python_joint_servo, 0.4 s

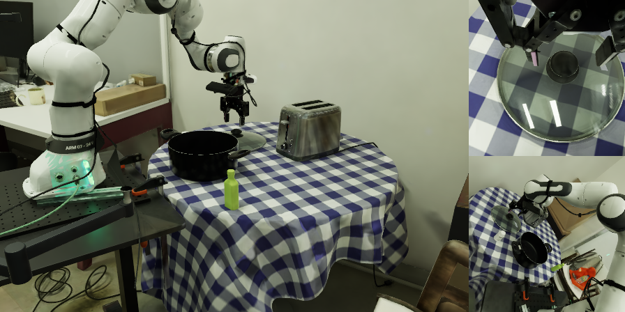R joints 18 45 0 -93 -1 137 4, 653 206 86, -2 -1 -100, 25 -97 0, 79. Camera -207 -1185 609, 49 79 -38, 85 -53 0
arm.servo_j([0.311, 0.779, -0.009, -1.622, -0.021, 2.384, 0.074])
arm.gripper.move(0.079)

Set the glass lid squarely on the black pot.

arm.servo_j([0.310, 0.848, -0.008, -1.602, -0.020, 2.458, 0.076])
arm.gripper.move(0.078)
